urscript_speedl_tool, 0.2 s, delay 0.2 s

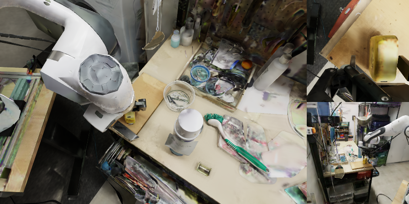R -95 576 262, -3 97 26, 100 0 9, 70. Camera 651, 0 89 45, 100 0 0

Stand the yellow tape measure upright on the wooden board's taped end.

speedl(in_tool([-0.002, -0.001, 0.000, 0.00, 0.00, 0.00]), a=5)
rq_move(53)
